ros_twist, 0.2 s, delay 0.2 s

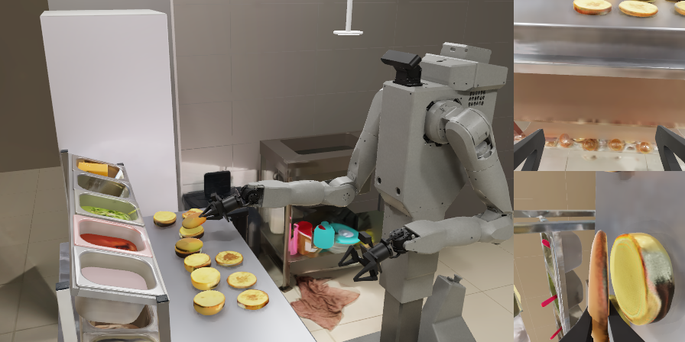R 816 -225 70, 95 0 -30, -30 -2 -95, 8. L 451 245 17, 93 -1 -35, 0 -100 2, 89. Base. Camera 1272 1472 895, -35 -87 -34, -93 37 0

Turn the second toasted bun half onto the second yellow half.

right_twist: {linear: {x: 0.020, y: 0.007, z: -0.007}, angular: {x: 0.03, y: 0.02, z: -0.02}}
right_gripper: {position: 0.006}
left_twist: {linear: {x: 0.000, y: 0.000, z: 0.000}, angular: {x: 0.00, y: 0.00, z: 0.00}}
left_gripper: {position: 0.089}
cmd_vel: {linear: {x: 0.000, y: 0.000}, angular: {z: 0.00}}
